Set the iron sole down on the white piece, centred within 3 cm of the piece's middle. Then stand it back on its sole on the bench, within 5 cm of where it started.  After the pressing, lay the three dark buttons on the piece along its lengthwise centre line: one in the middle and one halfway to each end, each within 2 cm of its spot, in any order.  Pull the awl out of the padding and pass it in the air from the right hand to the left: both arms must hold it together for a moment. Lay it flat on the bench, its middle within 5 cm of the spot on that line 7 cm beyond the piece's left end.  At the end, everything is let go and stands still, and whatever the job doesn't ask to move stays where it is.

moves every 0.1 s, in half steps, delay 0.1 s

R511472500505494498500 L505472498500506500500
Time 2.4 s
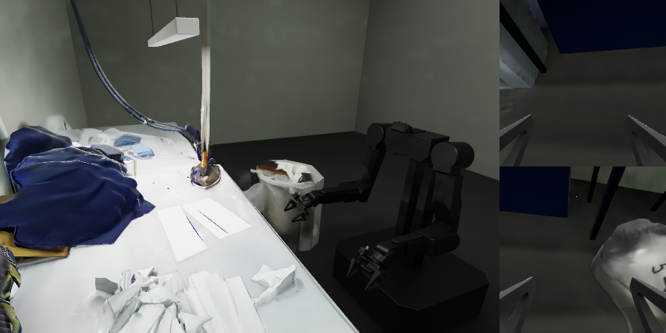C520 R551710627418553480467485593099e658687675 L604711494426553458460515590099e715687533

R516440498512488496500 L510450502503516499500
R524392499519482501495 L516402492500524504493
R532370500523476501495 L524380484499526504493
R539358494523474501493 L528372483498528506492
R536356495525474502500 L524372488500528506500
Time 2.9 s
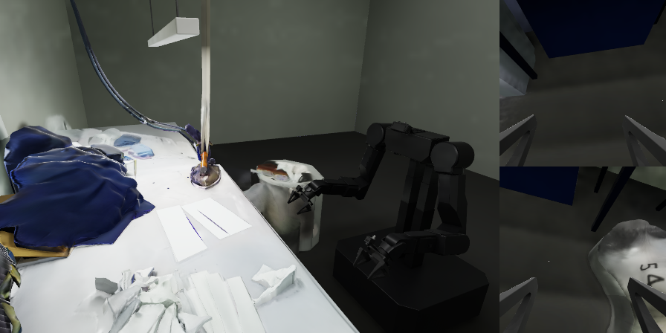C520 R559695628428567480453474584093e654684681 L608692493420556477479511597091e720683522

R534354490523474503495 L525372486499528504493
R525344491521474506500 L519366486497528507495
R530348490522474505494 L518364483497526507493
R532354496524474505500 L519372484498528506495
R531354493524474505494e305212674 L519374484496528505493
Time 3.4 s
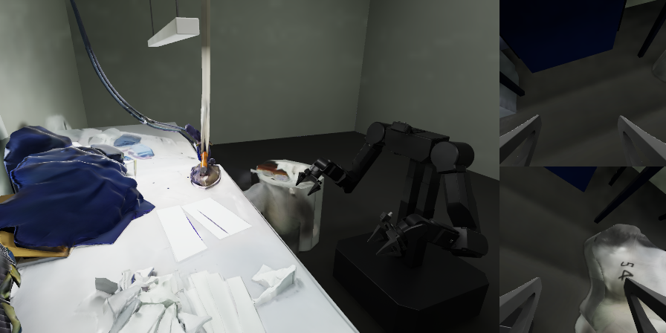C520 R570666625441577477434470569084e636666692 L614663492417555501505505600079e723671505

R534362518541472506500e316146650 L523376481497526503495
R549366513539470499494e366152582 L521376485498526504493
R559364515539470494500e415172539 L522378483499526504495
R558356528541474495494e461192521 L521382480499526504493e516390418
R558350532542476493500e500210511 L521388476499524502495e521374420
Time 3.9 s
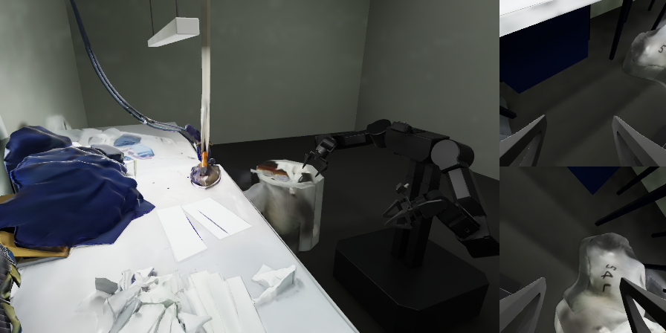C520 R577640625447583483421458545076e608612710 L621632491417551524530504595068e723653487

R561342531542474493495e532222502 L523398475498524495493
R561332531542474493500e561232499 L520394478503524499500
R546368531531484498494e564294502 L505438483502512501493e509418467
R545364527529482497500e577312497 L506440479502512501495e515408469
R544360518532480496500e590322487 L523428481501522492500
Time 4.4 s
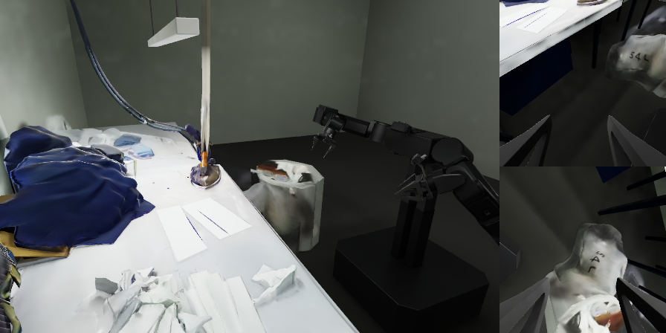C520 R589616628457590495411459519067e612571709 L627611489426553541549502587057e724629474

R527374509523484501500e584356480 L517382474504522501500
R507398505516490504500 L516378476505522504500e467422480
R500456506509498499500 L508424480504514502493e486432486
R490482503e527466492 L503464476501502498493
R496492500e524470495 L500490485501502496500
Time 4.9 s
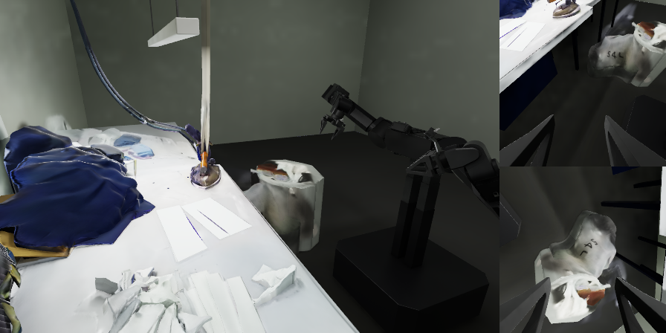C520 R594599629459591503409459505067e625547706 L631588486433551554563502578050e721612470

R499488504 L498490495503504499500
R497494501 L499480497503504503500e510462497
R497496501 L500486496502504501500e512458496
R497494501 L505488487
R497496501e513486499 L503484488502502501500
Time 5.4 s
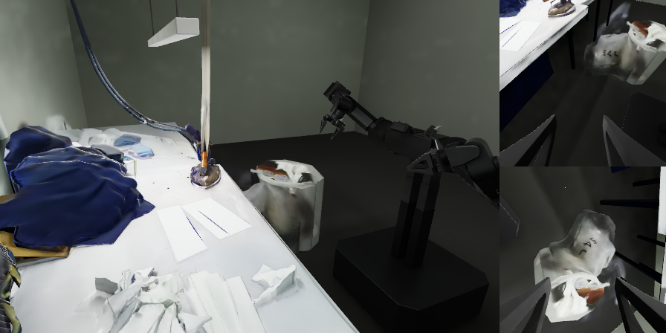C520 R594598629458591503409458505067e627544705 L632585486435551556566501575050e722607469

R497496501e513488499 L498490495
R501496503 L493498495e504482500
L494500498e506482500
L500502496
L503496493
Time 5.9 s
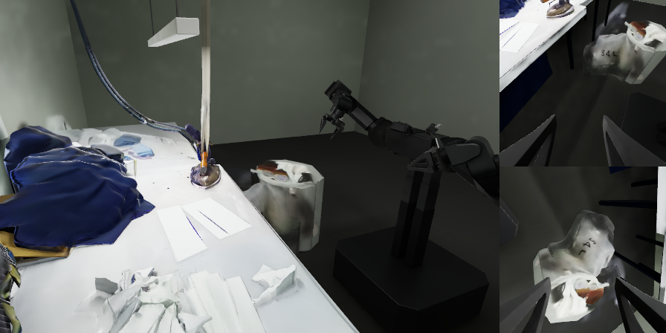C520 R593597629458591503410458505067e628543705 L631584486436551558567500574050e722604469

hold
hold
hold
hold
hold
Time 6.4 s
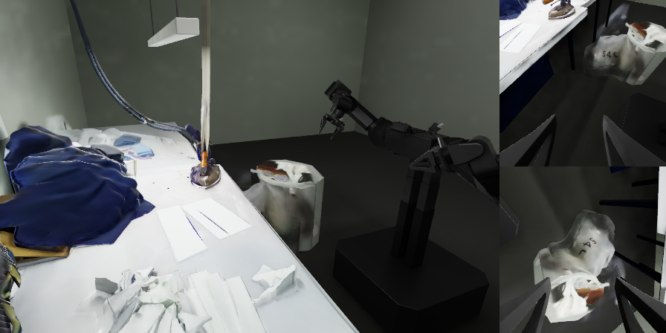C520 R593597629458591503409458505067e628543705 L632584485436551558567500574050e722604469

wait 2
B505499502
B509497503
B514496504
B518495504
B520494505
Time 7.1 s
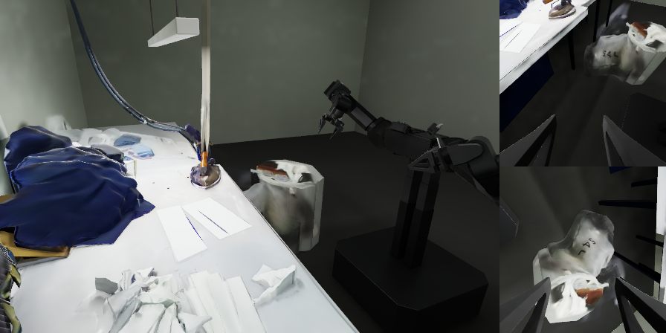C520 R591597629458591503410458505067e626543705 L630584484436551557567500575050e721604469

B520494505
B520493505
B520493505
B520493505
B520493505
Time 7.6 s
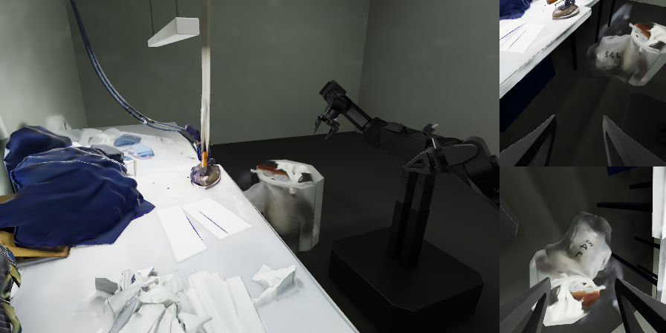C520 R585597626458591502409458504067e619543703 L625584483435551557566500575050e717604468

B520493505
B520494505
B520494505
B520494505
B520493505
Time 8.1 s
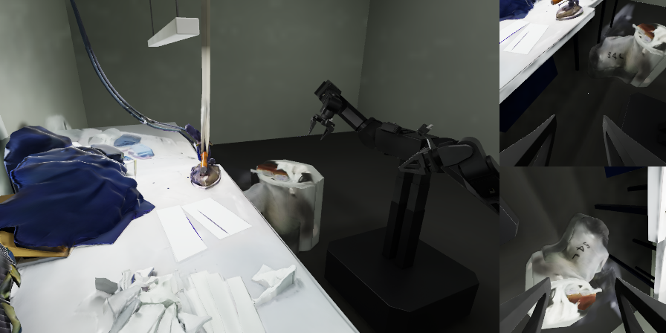C520 R579597624458591502409458503067e611543701 L621584481434551556565500576050e712604467

B520493505
B520493505
B520493505
B520494505
B520494505
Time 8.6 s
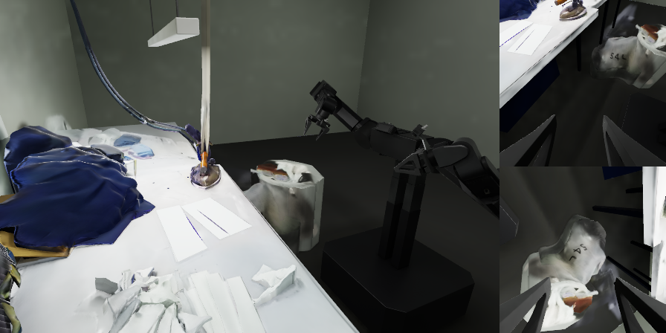C520 R572597622458591501409458501067e603543699 L616584479434551555564500577050e707604467

B520494505
B520493505
B520493505
B520493505
B520493505
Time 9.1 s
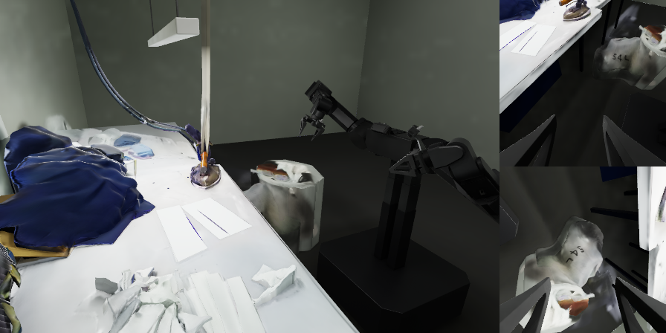C520 R566597619458591501409458500067e597543697 L611584477433551554563500578050e703604466

B520494505
B520494505
B520494505
B520493505
B520493505
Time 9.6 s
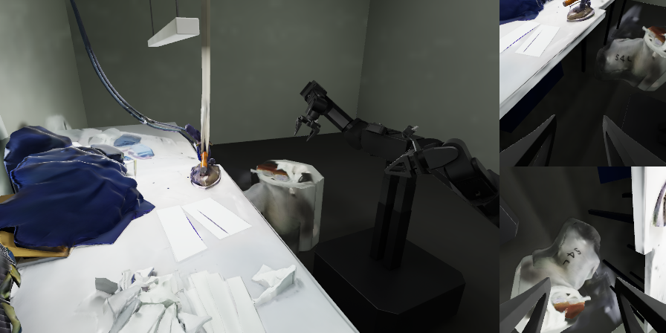C520 R560597617458591500409458499067e590543695 L607584475432551553562500579050e699604465

B520493505
B520493505
B520493505
B520493505
B520494505
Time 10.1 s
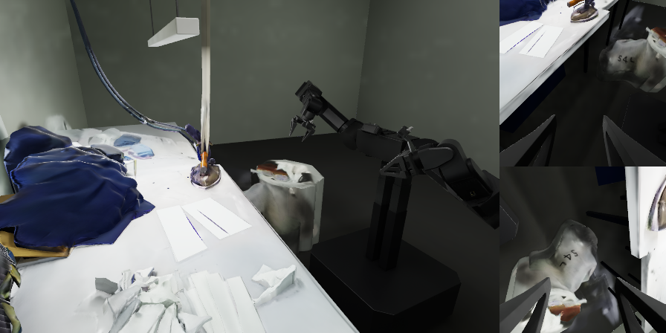C520 R553597614458591500409458498067e582543693 L602584473432551553561500579050e694604464

B520494505
B520494505
B520493505
B520493506
B520493506
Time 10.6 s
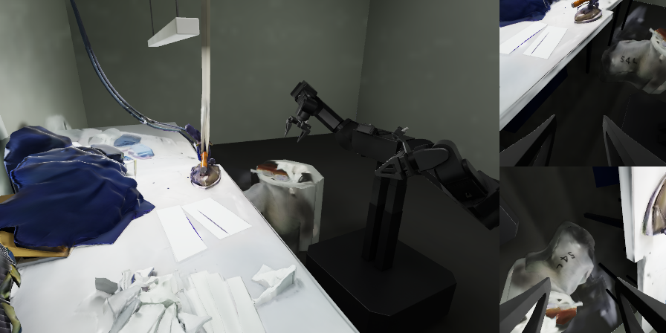C520 R547597611458591499409458497067e575543690 L598584471431551552560500580050e690604463

B520493505
B520493505
B520493505
B520493505
B520494505
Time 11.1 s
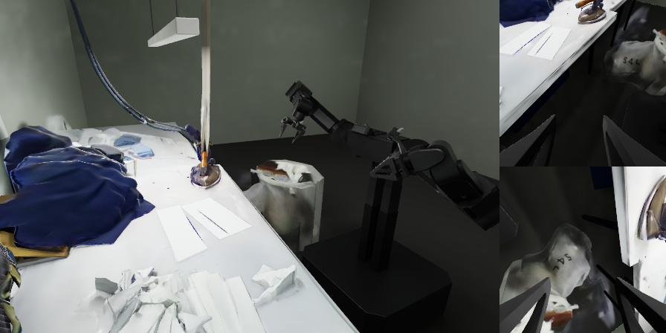C520 R541597609458591499409458496067e568543688 L593584469430551551559500581050e686604462

B520494505
B520494505
B520493505
B520493505
B520493505
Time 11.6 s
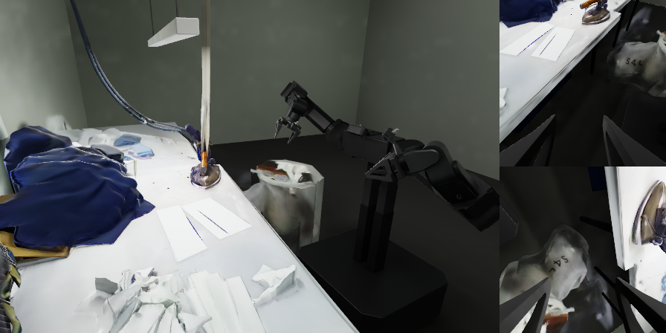C520 R534597605458591498410458495067e560543685 L588584466430551550558500582050e681604461

B520493505
B520493505
B520493505
B520493505
B520494505
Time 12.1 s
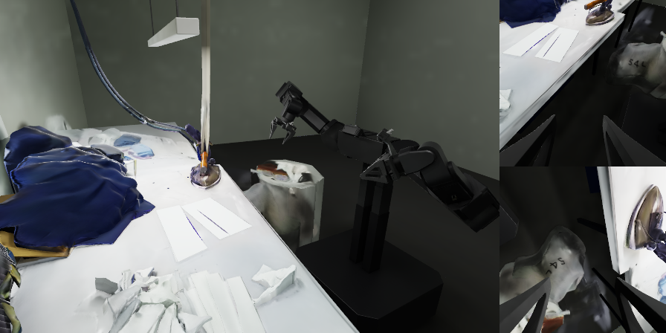C520 R529597603458591498410458494067e554543683 L584584464429551549557500582050e677604460

B520494505
B520494505
B520493505
B520493505
B520493505
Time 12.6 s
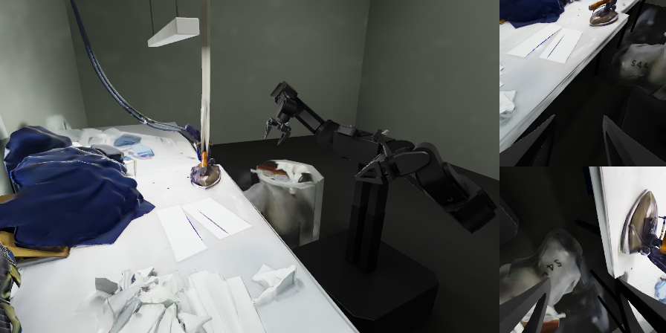C520 R523597600458591497410458493067e547543680 L580584462429551548556500583050e672604459

B520493505
B520493505
B520493505
B520493505
B520493505
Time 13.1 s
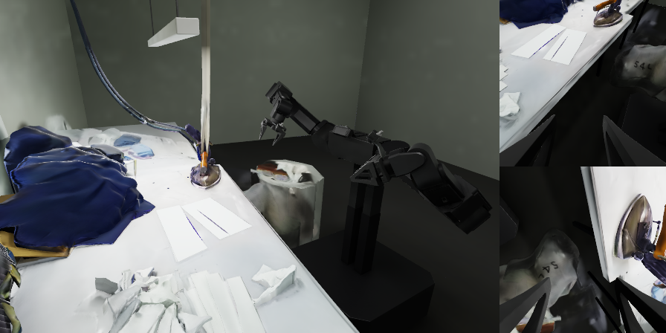C520 R516597597458591497410458492067e540543677 L576584460428551547555500584050e668604457

B520494505
B520494505
B520494505
B520493505
B520493505
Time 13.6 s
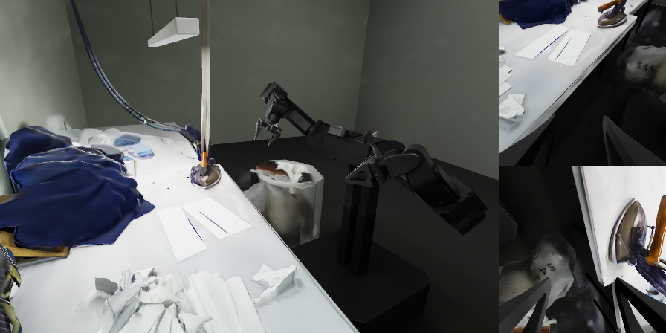C520 R510597594458591496410458490067e533543674 L571584457427551547554500584050e664604456

B520493505
B520493505
B520493505
B520493505
B520493506
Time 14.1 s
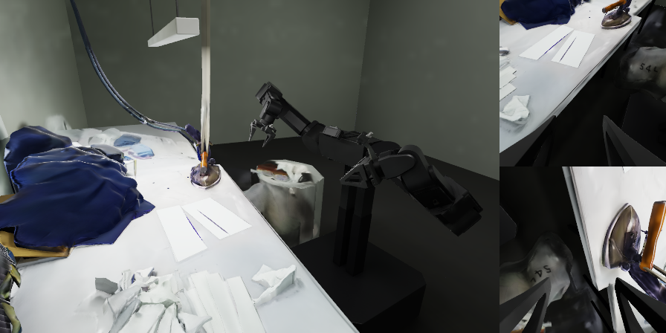C520 R504597590458591496410458489067e526543671 L567584455427551546553500585050e659604455

B519493505
B519493505
B519494505
B520494505
B520494505
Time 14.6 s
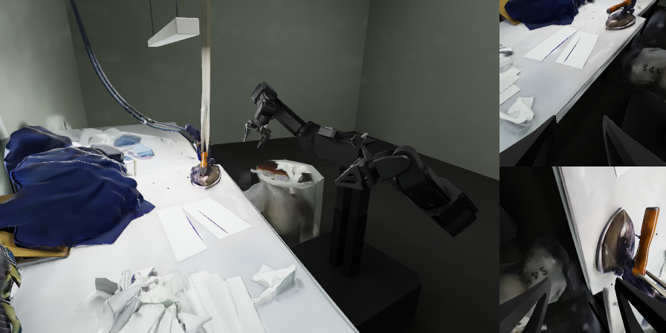C520 R499597587458591495410458488067e519543668 L563584452426551545552500585050e655604453

B520493505
B520493505
B520493505
B520493505
B515495504
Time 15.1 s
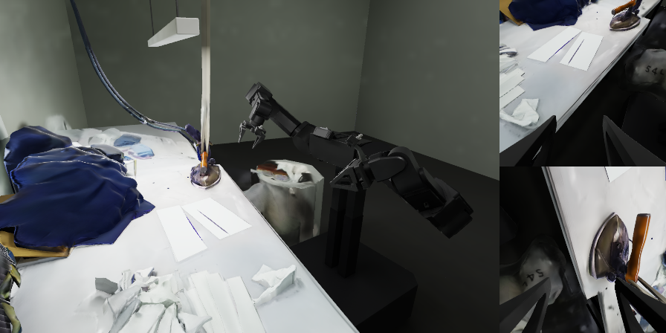C520 R493597584458591495410458487067e513543665 L558584450426551544551500586050e651604452

B510496503
B506497501
hold
hold
hold
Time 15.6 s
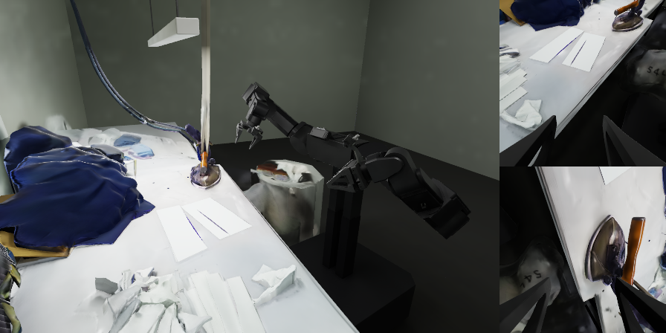C520 R490597583458591495410458487067e509543664 L557584449426551544551500586050e648604451

hold
B504495501
B508492501
B511488500
B514486500
B515485500
B515485500
B515485500
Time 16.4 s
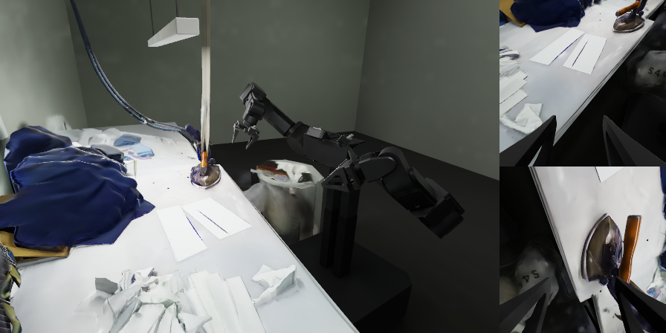C520 R485597583458591495410458487067e504543665 L552584450426551543550500586050e644604452

B515485500
B515485500
B515485500
B515485500
B515484500
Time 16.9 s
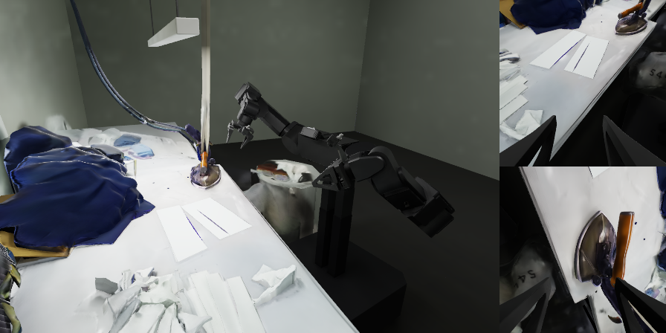C520 R479597585458591495410458487067e498543666 L546584451426551543550500586050e638604454

B515484500
B515484500
B515485500
B515485500
B515485500
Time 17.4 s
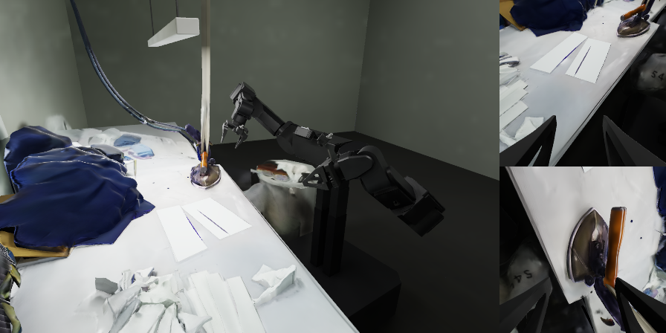C520 R473597586458591495410458487067e492543667 L539584452426551543550500586050e632604455

B515485500
B515485500
B515485500
B514485500
B514485500
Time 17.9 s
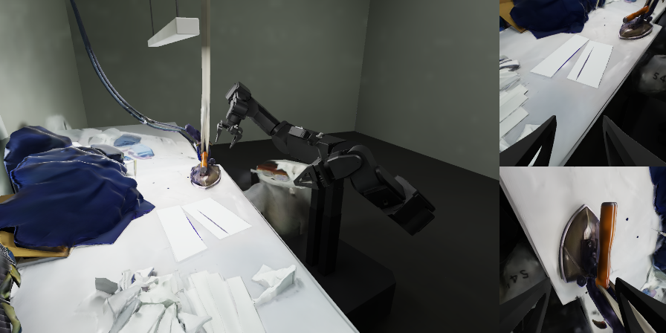C520 R467597587458591495410458487067e486543668 L533584453426551543550500586050e625604456

B514484500
B515484500
B515484500
B515485500
B515485500
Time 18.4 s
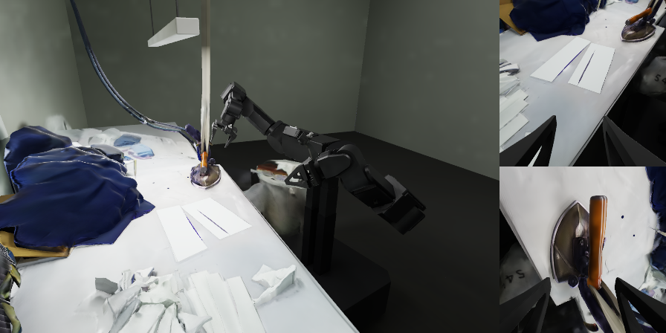C520 R460597589458591495410458487067e479543670 L526584455426551543550500586050e619604457

B512489500
B508492500
B505495500
hold
hold
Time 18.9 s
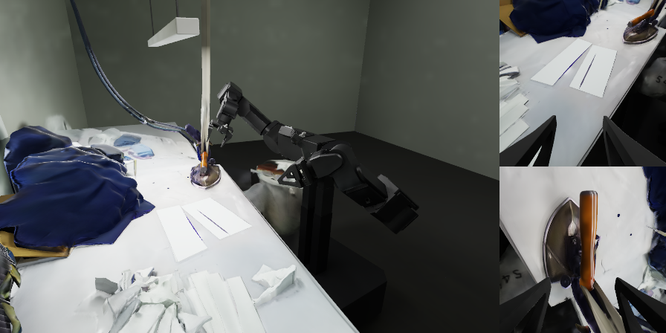C520 R457597589458591495410458487067e476544671 L523584455426551543550500586050e616604458

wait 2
R489516509
R477530521
R467546536
R465560542
R467568536e471566533
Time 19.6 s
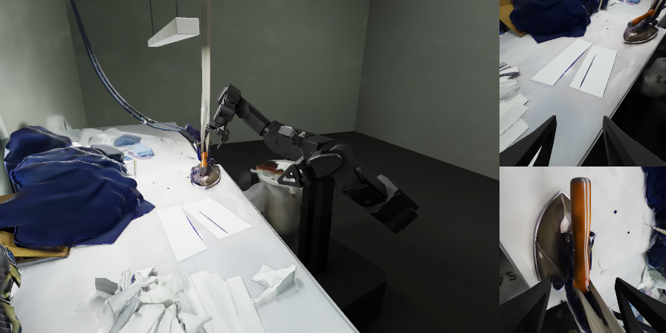C520 R450603594456590494411456487067e474549675 L523584455426551543550500586050e616604458

R470572528e468570527
R475568519
R476560511
R472564506
R480560508e474544502
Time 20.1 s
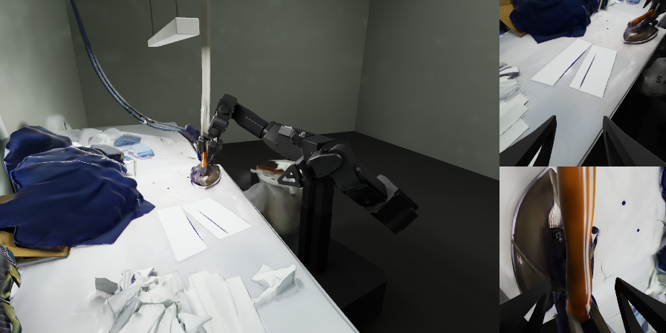C520 R443617597456590493411456486067e468560679 L523584455426551543550500586050e616604458

R492534509e484536506
R496508499
R494494498496500502460
R494492498496500502460
R494492501499500502460
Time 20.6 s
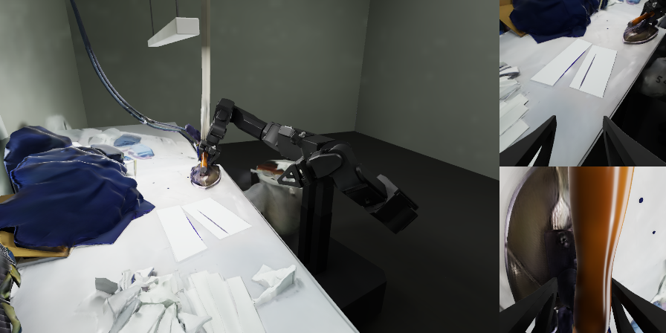C520 R441623598458591494410458487031e465564678 L523584455426551543550500586050e616604458

R499496502500500500467
R502500501498500499471
R502498501498500499471
R501498503500500500471
R492468490
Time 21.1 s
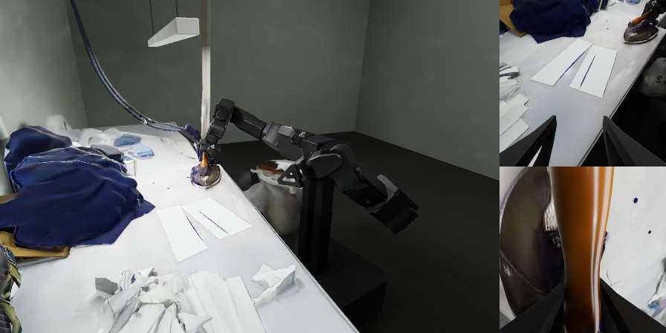C520 R441622598458591494410458486030e466564678 L523584455426551543550500586050e616604458

R484436480
R480398472
R472358467492502512490
R474358442487504520490
R479378416483506522490
